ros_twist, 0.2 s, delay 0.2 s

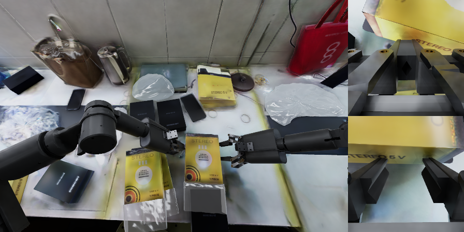R 431 -272 94, 10 55 -83, 99 -3 10, 43. L 445 -106 97, 3 -55 -83, -97 -23 12, 0. Camera 288 -99 635, 49 4 -87, 4 -100 -3

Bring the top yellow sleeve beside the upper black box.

right_twist: {linear: {x: -0.002, y: -0.030, z: -0.045}, angular: {x: 0.00, y: 0.00, z: 0.00}}
right_gripper: {position: 0.045}
left_twist: {linear: {x: -0.003, y: -0.028, z: -0.047}, angular: {x: -0.02, y: -0.19, z: 0.00}}
left_gripper: {position: 0.000}
